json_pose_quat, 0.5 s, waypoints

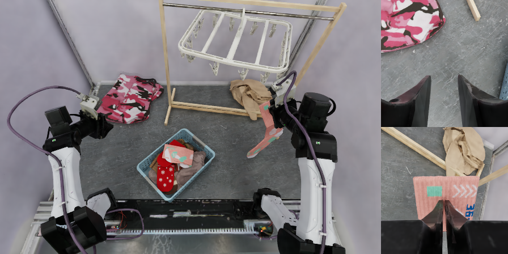R 258 -302 352, 90 19 -38, 32 -89 33, 2. L 278 312 237, 81 -39 -43, -43 -90 1, 32. Camera -193 1 891, 57 -2 -82, -1 -100 2
{"right": {"position": [0.258, -0.302, 0.352], "rotation": [0.043, 0.799, 0.232, 0.554], "gripper": 0.002}, "left": {"position": [0.278, 0.312, 0.237], "rotation": [0.121, 0.826, -0.186, 0.518], "gripper": 0.032}}

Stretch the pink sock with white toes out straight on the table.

{"right": {"position": [0.218, -0.242, 0.363], "rotation": [0.020, 0.800, 0.273, 0.534], "gripper": 0.000}, "left": {"rotation": [0.121, 0.825, -0.187, 0.519], "gripper": 0.031}}
